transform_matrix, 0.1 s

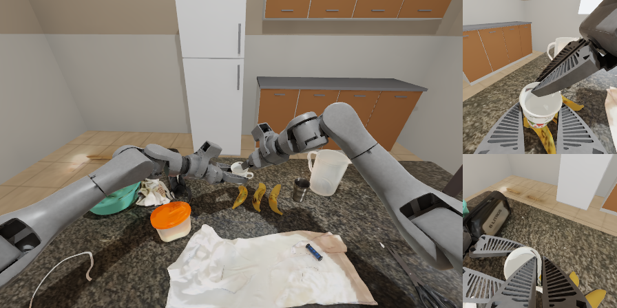R 482 -27 169, 56 38 -73, 52 -85 -5, 8. L 464 -3 142, 45 -73 -51, -85 -53 0, 69. Base. Camera -115 23 612, 84 1 -54, 1 -100 0
right matrix: 0.645 0.517 0.562 0.482 0.354 -0.855 0.380 -0.027 0.677 -0.046 -0.734 0.169; gripper: 0.008
left matrix: 0.269 -0.851 0.452 0.464 -0.430 -0.526 -0.734 -0.003 0.862 0.003 -0.507 0.142; gripper: 0.069
base: 0.000 0.000 0.000

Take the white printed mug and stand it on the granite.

right gripper: 0.000
left matrix: 0.257 -0.856 0.449 0.463 -0.433 -0.518 -0.738 -0.004 0.864 -0.005 -0.503 0.144; gripper: 0.056
